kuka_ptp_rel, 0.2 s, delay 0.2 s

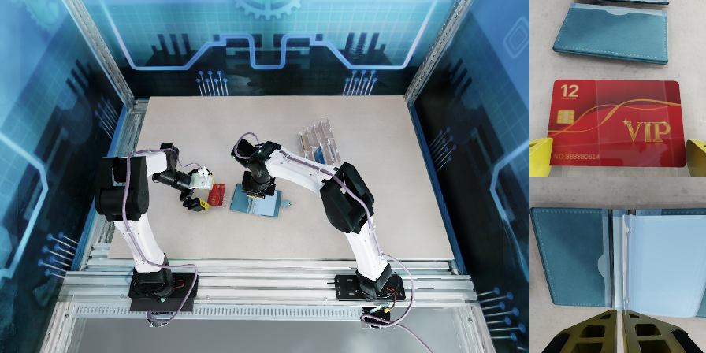R joints 49 123 99 -58 -5 58, 278 38 65, 2 16 -99, -15 -98 -16, 3. L joints 2 111 60 -45 45 98, 300 199 27, -5 -70 -71, -100 8 -1, 84. Camera -159 -6 953, 50 1 -87, 1 -100 -1

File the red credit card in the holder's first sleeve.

R: PTP_REL {A1 -1.26, A2 -3.23, A3 -5.90, A4 6.12, A5 -2.32, A6 -0.58}
R: GRIP(0.0)
L: GRIP(73.5)
